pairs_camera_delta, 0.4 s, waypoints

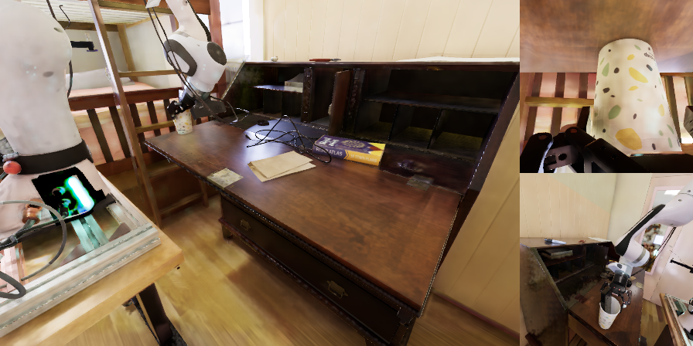R -319 -237 902, -56 34 75, -65 38 -66, 83. Camera 276, -2 -88 -47

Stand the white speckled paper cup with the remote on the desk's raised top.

position x=-1 y=+1 z=+10 rotation rx=-0.2 ry=-0.6 rz=-0.2
